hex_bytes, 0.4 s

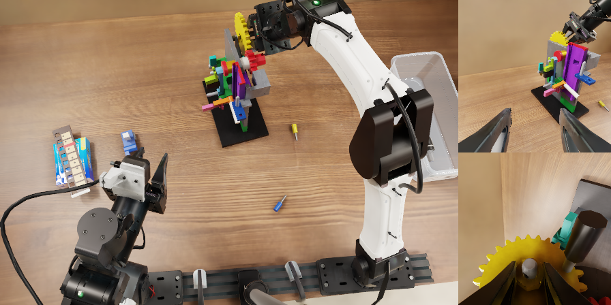R 44 689 561, -51 75 42, 23 59 -78, 25. L -144 645 248, 26 14 96, 97 0 -26, 44. Camera 891, -1 93 37, 100 1 0

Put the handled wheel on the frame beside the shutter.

7D380680E800800800CEE800800800800800800885
